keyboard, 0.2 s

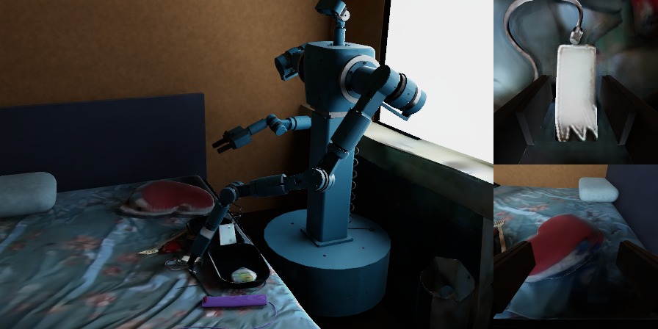R -138 711 2179, -87 38 -32, -35 -1 94, 72. L -197 927 1536, -45 89 9, 20 0 98, 42. Camera 951, 0 34 94, 100 0 0

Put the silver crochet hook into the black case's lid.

L> r26 x1
